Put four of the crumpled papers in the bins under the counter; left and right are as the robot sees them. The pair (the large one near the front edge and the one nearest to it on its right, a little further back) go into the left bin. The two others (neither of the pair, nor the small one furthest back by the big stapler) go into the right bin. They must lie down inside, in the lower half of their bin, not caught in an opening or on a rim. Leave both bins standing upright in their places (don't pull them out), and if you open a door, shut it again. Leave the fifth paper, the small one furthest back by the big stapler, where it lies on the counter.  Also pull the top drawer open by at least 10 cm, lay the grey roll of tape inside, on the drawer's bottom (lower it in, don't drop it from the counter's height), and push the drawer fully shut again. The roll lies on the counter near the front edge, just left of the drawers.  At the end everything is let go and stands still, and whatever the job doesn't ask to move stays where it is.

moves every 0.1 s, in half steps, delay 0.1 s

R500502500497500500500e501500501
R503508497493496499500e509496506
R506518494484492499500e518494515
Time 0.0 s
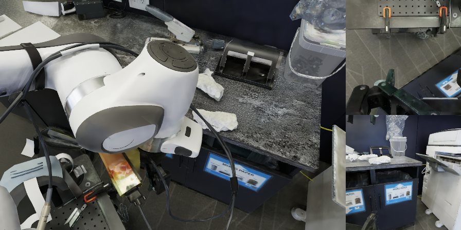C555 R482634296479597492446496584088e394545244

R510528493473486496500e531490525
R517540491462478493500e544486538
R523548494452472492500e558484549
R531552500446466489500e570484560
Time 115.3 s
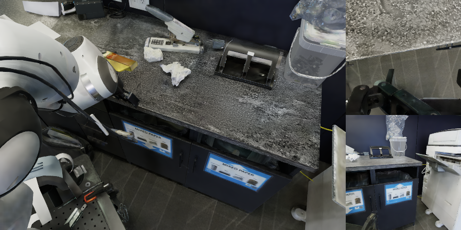C555 R459676386524595520582491443088e438548278

R499500513513558527500e514506506
R500500517514566531500e517508506
R497500523516574535500e518508507
R497500525517582539500e521510510
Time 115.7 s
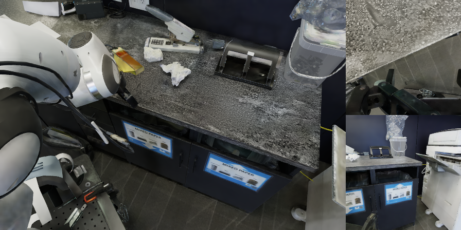C555 R459674388517596520559506420088e438548278

R496500530516590544500e526512511
R499500533516598547500e527514513
R499500535514604551500e528514514
R502498538513610555500e528516514
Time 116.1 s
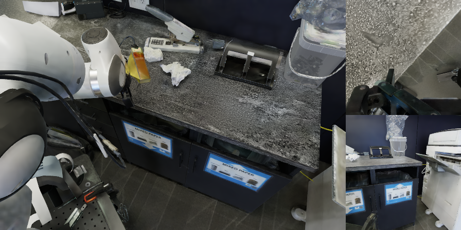C555 R460672392506597524513523404088e439549279

R503498540510614558500e530516515
R509496542509618562500e531516517
R512496545507622564500e531518517
R514496545506624568500e530518518
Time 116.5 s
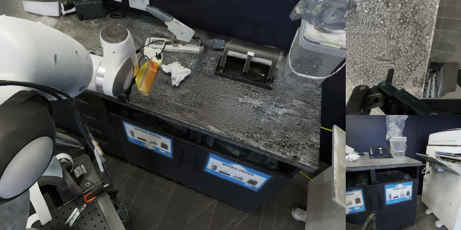C555 R462670397495595530458525413088e441550279

R519498547503626571500e531520520
R523498545500628574500e530520521
R529500545499628578500e530520521
R531500545498628582500e530522521
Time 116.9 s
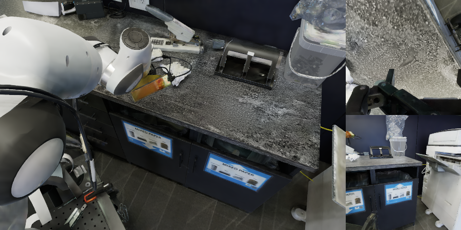C555 R467667402486590541409504459088e444551281

R536502544496628583500e530522524
R538504541495626588500e530522524
R543506539494624589500e528522525
R545508536494622592500e528522525
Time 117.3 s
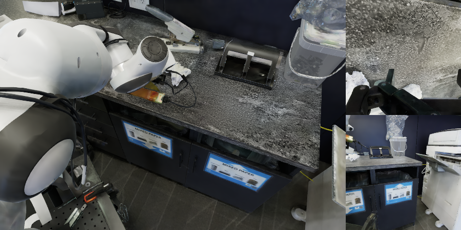C555 R474664408481582553409465522088e446553282

R547512535494620592500e527524527
R548514531495616593500e526524525
R548518528496612595500e524524527
R548520525496608595500e524524527
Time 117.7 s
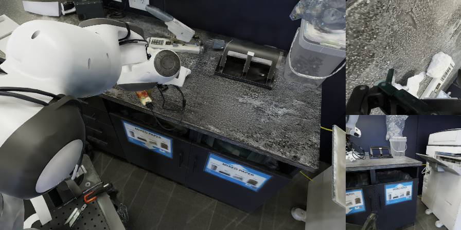C555 R483662411482574565461434564088e448554284

R548524522498604593500e523524528
R547526521498600593500e523524528
R544528518498596591500e520524528
R541530515501590588500e520524528
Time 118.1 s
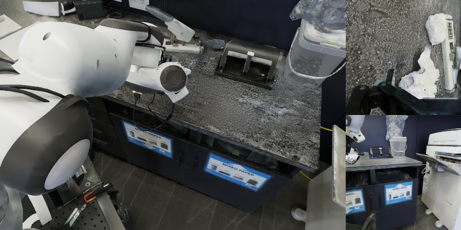C555 R492662413489566574529431566088e450556286

R540530514501584585500e519522527
R537532511502580581500e519522527
R534532511503574576500e517522525
R530534510505568572500e516522527
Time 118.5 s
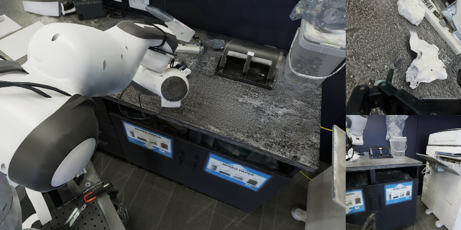C555 R500663413498560580581455537088e451558287

R527534510505562566500e514522525
R524534510505556561500e514522525
R518534510503548554500e513520524
R516532510503540548500e513520524
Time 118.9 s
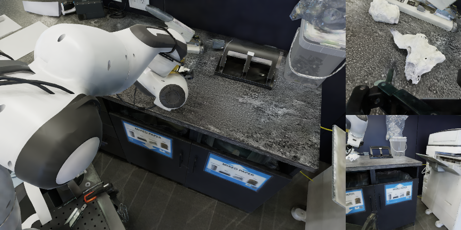C555 R505664412504557582598480508088e452559289

R510532510502534541500e511518523
R507530510502526533500e511518520
R503530508500518523500e510516518
R499530510499510516500e509514517
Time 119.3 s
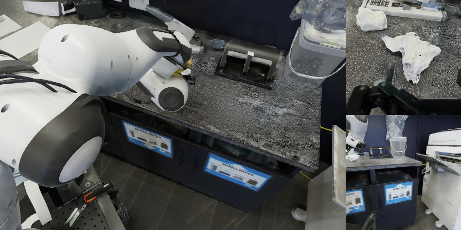C555 R507664412507556582600494495088e452559289

R497528509497506511500
R496528510499504510500
R496526510497504509500
R496528510497502509500
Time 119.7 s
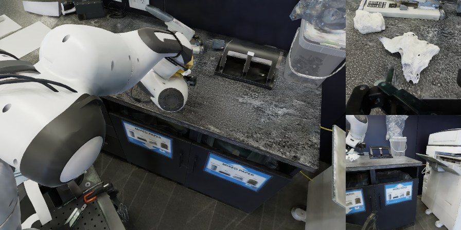C555 R507665412508556582600497492088e452560290

R494524509497502506500
R496518507
R499510504
hold
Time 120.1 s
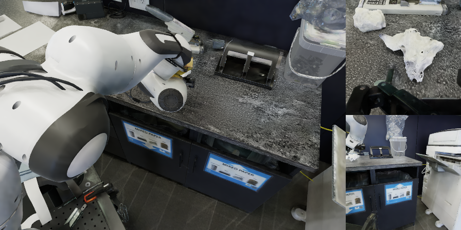C555 R507668413507557582600500491088e453561292

R503496500
R503496497
R500496497
R499498496
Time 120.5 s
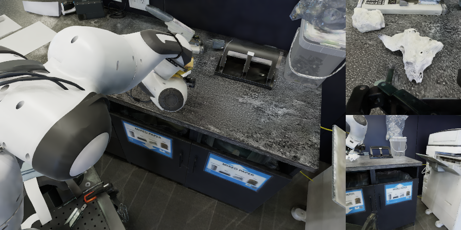C555 R507668414507557582600500491088e454562293

R497498497
R497498497
R497498497
R497498497
R497498497
R499512507
R502524518
R504544535500502500500
R509562551
R513570561
R516572564
R519564564501504499500
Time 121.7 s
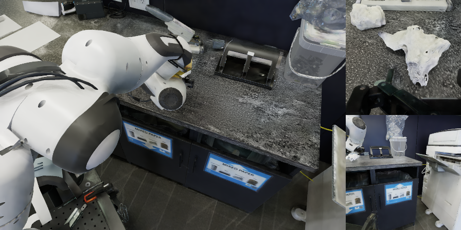C555 R506674419507558581600500492088e456566296

R520556562
R520548559
R519542558
R517536548
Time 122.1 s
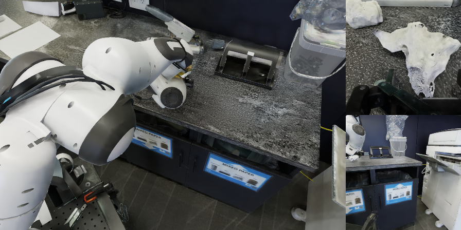C555 R507681426507558581600501491088e460574302

R516532541
R514524528
R513518518
R513512513
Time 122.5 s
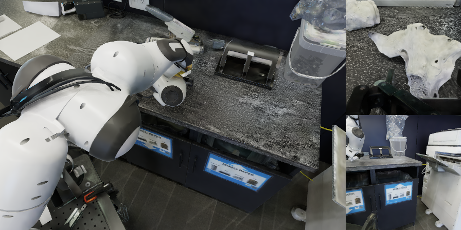C555 R508684430507558581600501490088e461578306

R510510510
R509510508500502497460
R507510507500502497460
R504510507501502499460
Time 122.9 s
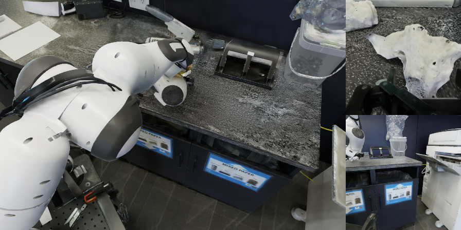C555 R509685431508558581599500490080e461579306

R503508506501502499460
R503504503500502500460
R503502500500500500460
R501504499500500500460
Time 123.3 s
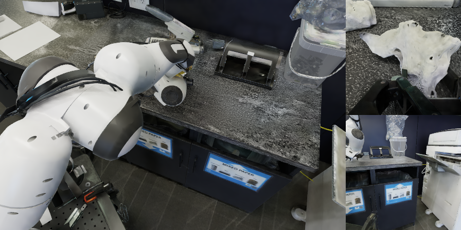C555 R509685432509557582599500489053e461580307

R501504496500500500460
R501504496500500500460
R501502496500500500460
R501502496
